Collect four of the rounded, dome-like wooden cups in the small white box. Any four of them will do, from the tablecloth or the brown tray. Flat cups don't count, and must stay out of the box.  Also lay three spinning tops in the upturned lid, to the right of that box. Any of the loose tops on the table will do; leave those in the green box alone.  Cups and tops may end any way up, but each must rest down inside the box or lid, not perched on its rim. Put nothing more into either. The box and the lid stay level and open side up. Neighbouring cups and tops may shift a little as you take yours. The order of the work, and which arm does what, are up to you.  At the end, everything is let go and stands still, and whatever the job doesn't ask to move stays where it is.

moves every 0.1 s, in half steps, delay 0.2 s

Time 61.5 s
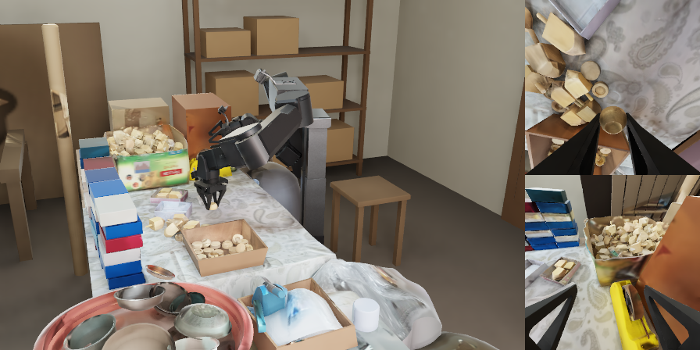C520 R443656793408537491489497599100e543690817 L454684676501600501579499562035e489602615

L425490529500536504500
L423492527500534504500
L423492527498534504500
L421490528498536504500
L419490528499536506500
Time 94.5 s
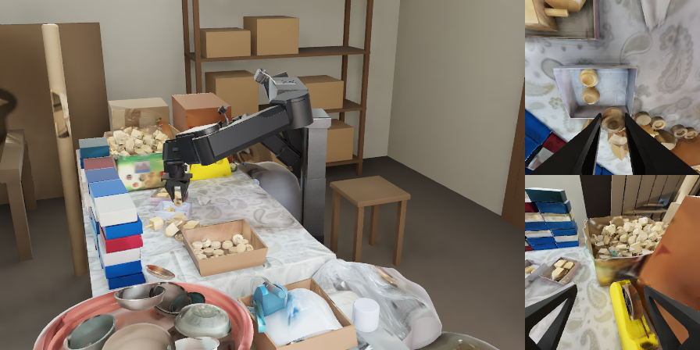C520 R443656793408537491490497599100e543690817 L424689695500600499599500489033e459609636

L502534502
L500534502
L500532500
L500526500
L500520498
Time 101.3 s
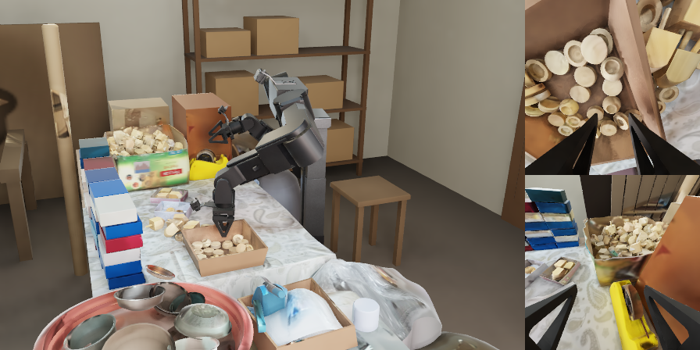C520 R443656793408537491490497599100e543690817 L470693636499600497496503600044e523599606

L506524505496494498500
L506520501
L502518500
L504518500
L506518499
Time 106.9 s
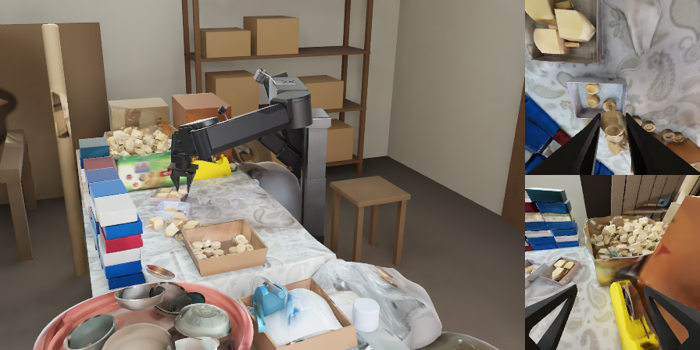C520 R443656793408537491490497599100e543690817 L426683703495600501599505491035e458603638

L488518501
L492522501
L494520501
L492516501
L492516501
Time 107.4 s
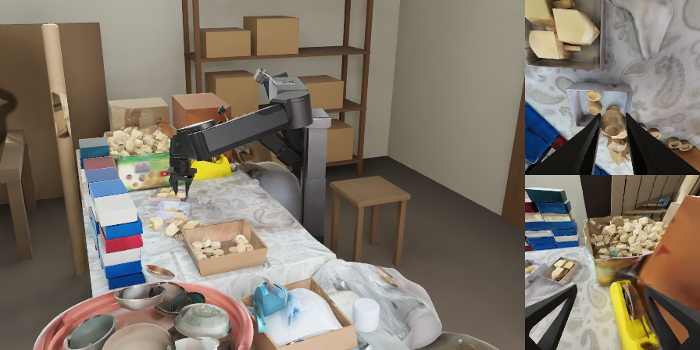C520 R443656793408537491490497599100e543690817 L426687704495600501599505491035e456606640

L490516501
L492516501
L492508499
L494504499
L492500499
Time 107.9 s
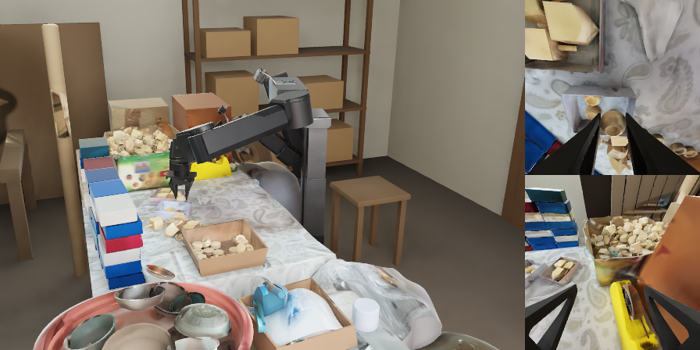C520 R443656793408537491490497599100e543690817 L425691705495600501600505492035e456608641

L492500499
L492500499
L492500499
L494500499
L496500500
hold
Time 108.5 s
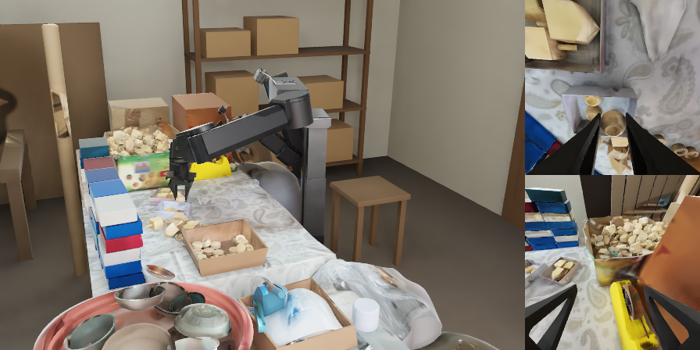C520 R443656793408537491490497599100e543690817 L425691705494600501599506492035e455608641

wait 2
L500508502502500498500
L502520504
L504532502504500496500
L510540503509502493500
L504540498
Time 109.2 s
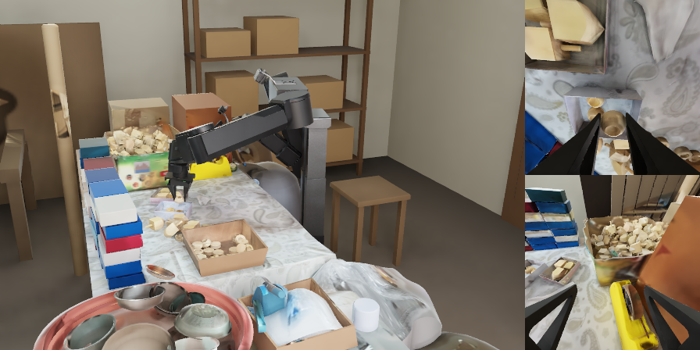C520 R443656793408537491490497599100e543690817 L424693706494600503599506492035e455610642

L500536496
L504528500
L506524501
L504514498
L502508498
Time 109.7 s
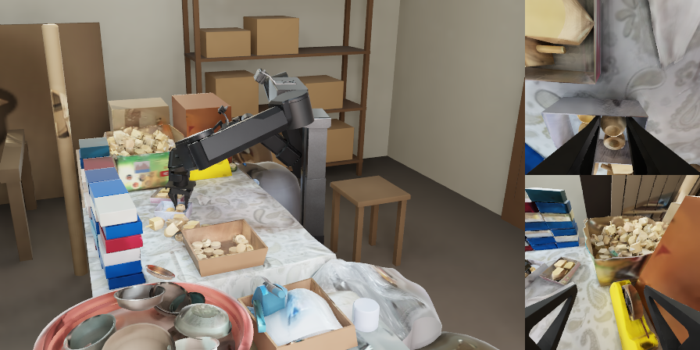C520 R443656793408537491490497599100e543690817 L424701706496600505599504491035e455614643

L502504500500500500514
L502504500500500500508
L504502500
L504502502
L504502502
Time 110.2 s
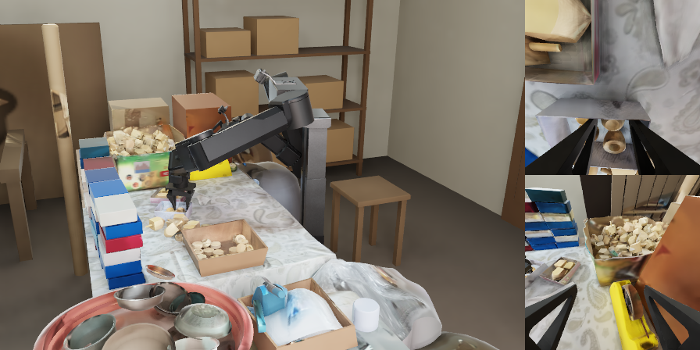C520 R443656793408537491490497599100e543690817 L424701705496600505600504491044e455615643

L504502500
hold
L502484502
L502466502
L500446502
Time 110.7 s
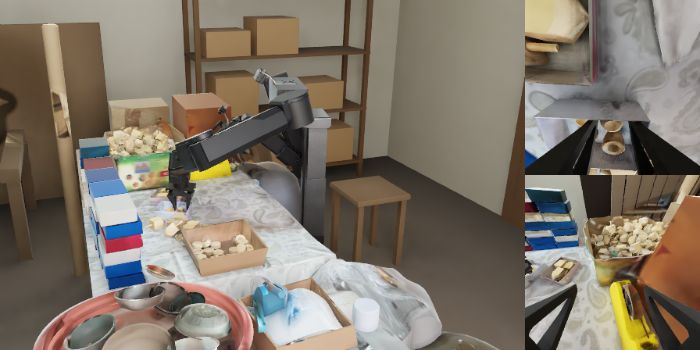C520 R443656793408537491490497599100e543690817 L425702705497600505600504491043e455614642

L496430502
L496426498e514468477
L503428494e519472474
L511432495
L513430493
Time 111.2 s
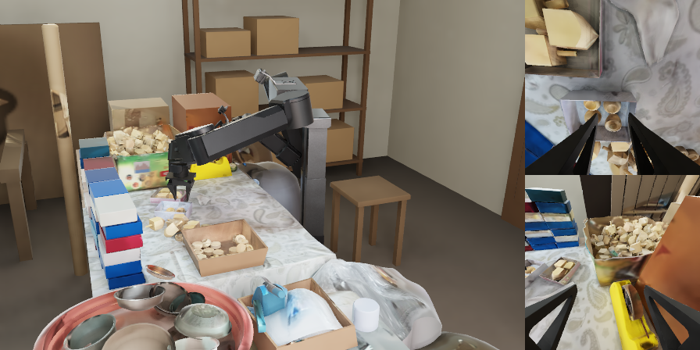C520 R443656793408537491490497599100e543690817 L426689706498600504600502492043e456608640

L517430492
L521434488
L515458493
L504478496
L502490500
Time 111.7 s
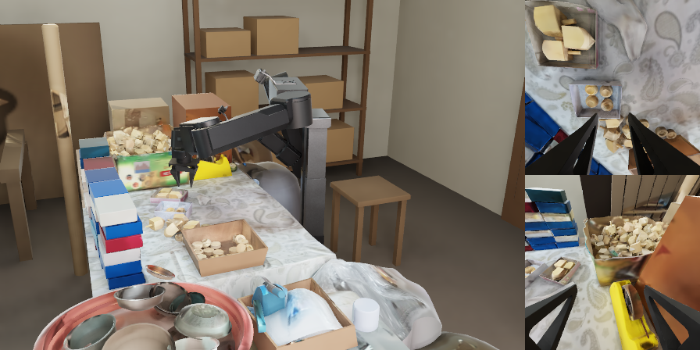C520 R443656793408537491490497599100e543690817 L430676704497600505600503491043e460602636

L502492500
L500492500
L500492500
L500492498
L500494498
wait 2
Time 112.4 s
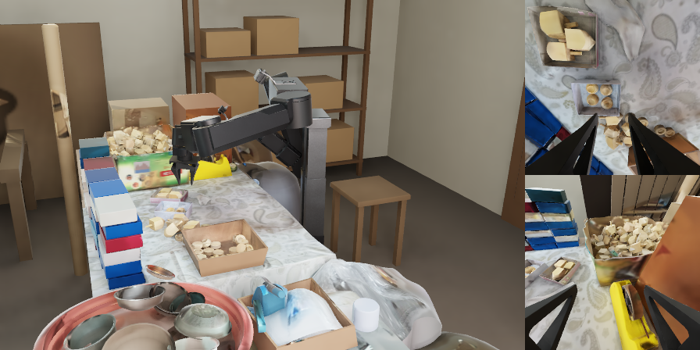C520 R443656793408537491490497599100e543690817 L430675704497600505599504490043e461601635

hold
hold
hold
hold
hold
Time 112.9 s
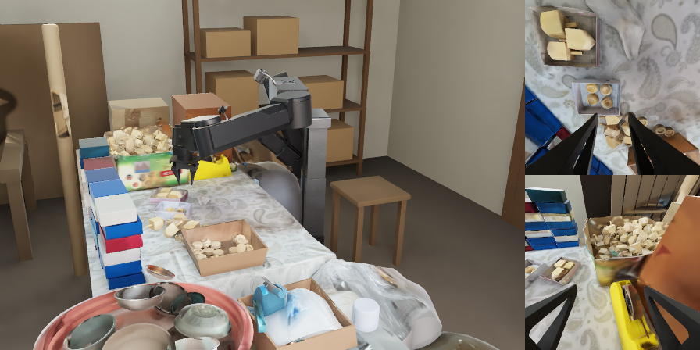C520 R443656793408537491490497599100e543690817 L430675704497600505599504490043e461601635

hold
hold
hold
hold
hold
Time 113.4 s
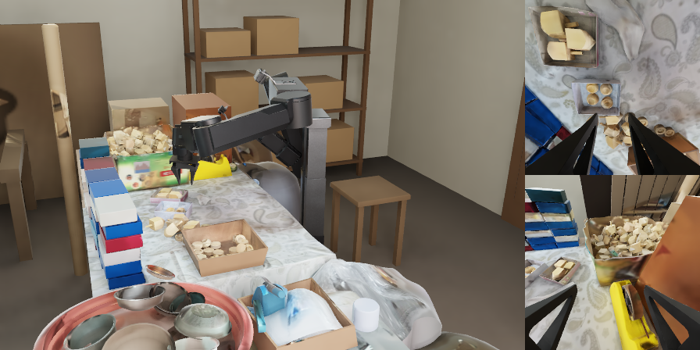C520 R443656793408537491490497599100e543690817 L430675704497600505599504490043e461601635

hold
hold
hold
hold
hold
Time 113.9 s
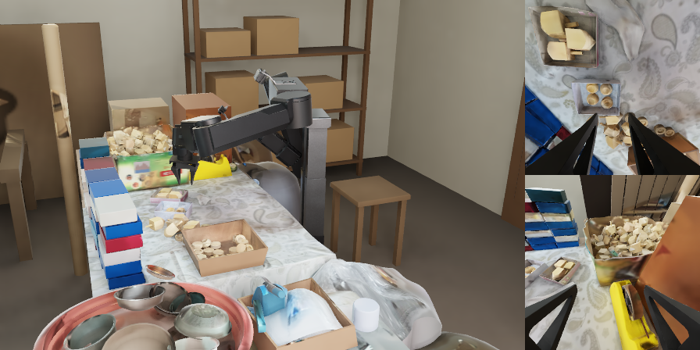C520 R443656793408537491490497599100e543690817 L430675704497600505599504490043e461601635

done
